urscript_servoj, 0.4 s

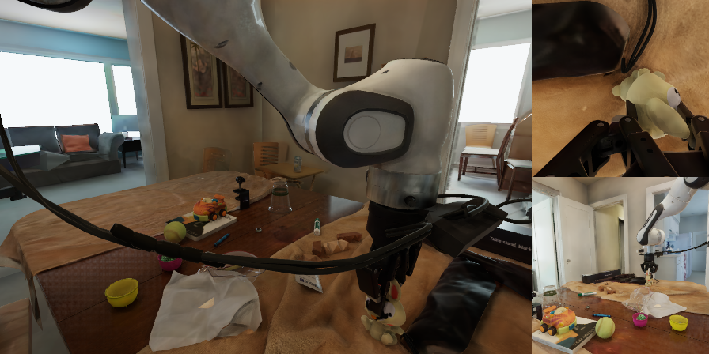R joints -20 33 -11 -100 7 132 -117, 582 -325 93, 0 1 -100, -99 11 0, 39. Camera 213 -468 385, 63 73 -25, 76 -65 0
servoj([-0.3459, 0.5704, -0.1896, -1.7400, 0.1299, 2.2994, -2.0418])
rq_move(144)

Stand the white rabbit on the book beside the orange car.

servoj([-0.2652, 0.3876, -0.1976, -1.8080, 0.0809, 2.1848, -1.8815])
rq_move(254)
